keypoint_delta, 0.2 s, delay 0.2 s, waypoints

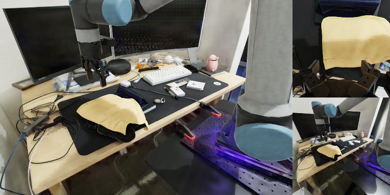R -195 270 559, 0 100 0, 74 0 -67, 85. Camera 443, 0 52 85, 100 0 0

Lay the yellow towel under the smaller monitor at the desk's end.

R490514508509501492494500505
